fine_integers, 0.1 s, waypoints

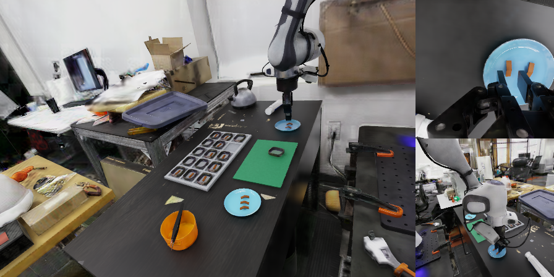R 428 -300 44, 0 0 -100, -18 98 0, 21. Camera 225 530 450, 54 -70 -47, -84 -50 -22
42776,-29961,4394,2876,-31251,-2,2130

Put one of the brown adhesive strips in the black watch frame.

42603,-29855,4454,3099,-31207,-72,2200
